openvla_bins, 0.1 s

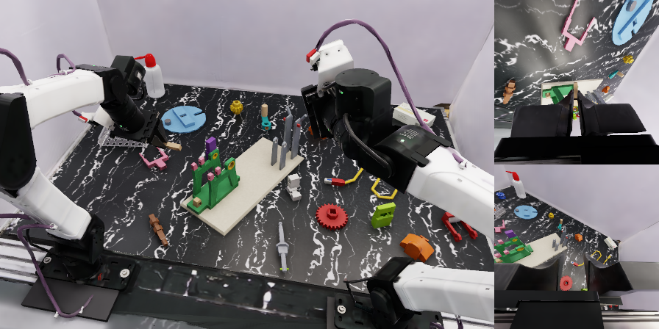R 153 -111 711, -12 -56 82, 93 -35 -10, 42. L -213 -53 905, 12 38 92, 28 -90 34, 8. Camera 716, 0 -72 -69

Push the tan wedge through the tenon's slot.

123 129 131 131 131 120 120 136 122 126 135 133 131 0
